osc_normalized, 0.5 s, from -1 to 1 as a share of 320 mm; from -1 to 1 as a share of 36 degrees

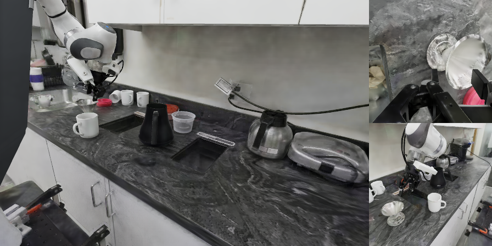R 505 375 135, 2 51 -86, 2 86 51, 49. Camera 16 -470 380, 79 49 -38, 55 -83 7

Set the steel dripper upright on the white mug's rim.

[0.001, -0.002, -0.001, 0.000, 0.000, 0.000, -0.10]
